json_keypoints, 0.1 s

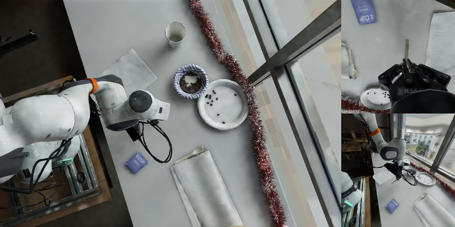R 391 -5 63, 0 0 -100, -27 96 0, 11. Camera 439 -155 1255, 3 10 -99, 94 -34 0
{"arm": {"points": [390.6, -5.4, 183.5, 394.8, -20.2, 63.4, 386.5, 9.8, 63.5]}}

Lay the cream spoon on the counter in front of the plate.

{"arm": {"points": [404.3, -44.8, 182.4, 406.5, -54.5, 62.4, 402.7, -34.9, 62.4]}}
